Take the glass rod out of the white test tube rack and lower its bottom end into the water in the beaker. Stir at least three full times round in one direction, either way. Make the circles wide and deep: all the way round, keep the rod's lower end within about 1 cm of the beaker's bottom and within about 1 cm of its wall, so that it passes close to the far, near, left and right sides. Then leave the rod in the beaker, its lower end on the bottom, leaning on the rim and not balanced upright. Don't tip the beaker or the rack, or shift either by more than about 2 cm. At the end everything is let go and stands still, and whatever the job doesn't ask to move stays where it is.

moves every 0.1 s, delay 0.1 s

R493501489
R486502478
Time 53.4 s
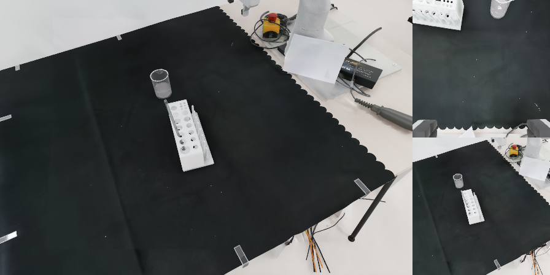C553 R518610460504600501459501591079e619521506

R479503466500500499492
R473507456501500498492
R471510451501501497500
R469512449500501496500
R469512448500501496496
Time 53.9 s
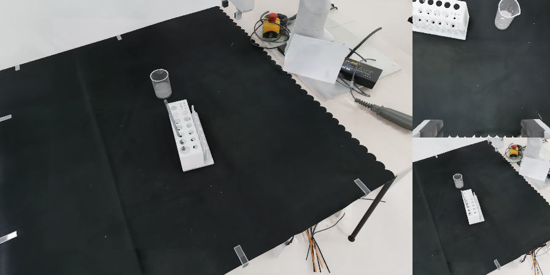C553 R511609450502600501458500591069e611518502

R470511450500501496500
R470510450500501496494
R470510450500502496500
R471509451499502497500
R471510450499502497495
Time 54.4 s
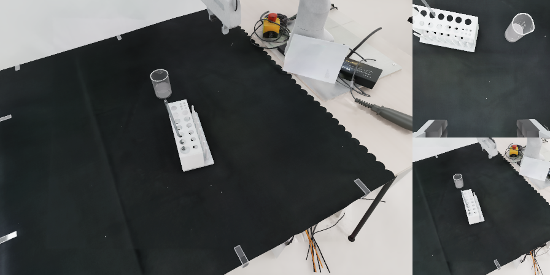C553 R501611435504600502457500590061e594515492

R471510450499502497495
R472510450499502497500
R471510450499501497496
R471510450500501497500
R472510452500501496500
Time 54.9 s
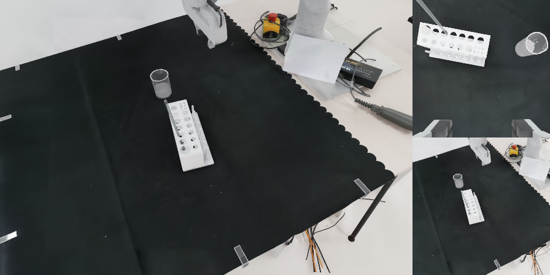C553 R491612419504600502456500590048e580517483

R472509452501502496500
R472509452501502496500
R472509453501501497500
R472509453502501497496
R471509454502501497500
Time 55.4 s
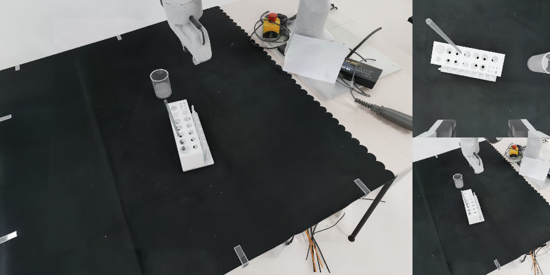C553 R482614404506600500456503590046e567522474

R471509455503501497500
R470509455503501498505
R471509456503501498500
R473508460502501498500
R478508467502501498500
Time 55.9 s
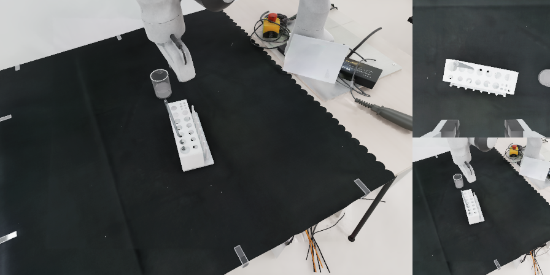C553 R473615389508600500456503590040e555529465

R481507472
R484506477503501499500
R487505480
R489504482
R491504485
